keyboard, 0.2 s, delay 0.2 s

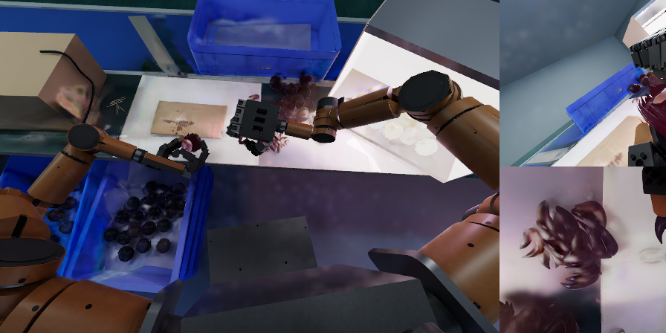R -22 694 405, -13 98 13, 66 18 -73, 23, tips -95 -80 142, -94 -110 143, -60 -115 141, -37 -90 42, -19 -109 36. L -203 649 361, 32 4 94, 94 -14 -32, 44, tips -94 72 151, -111 132 146, -79 141 146, -36 90 44, -18 109 35. Base. Head 20 45. Camera 742, 1 93 38, 100 -1 0

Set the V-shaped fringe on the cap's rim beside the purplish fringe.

R> a2 r11 s2 x1 L> x2
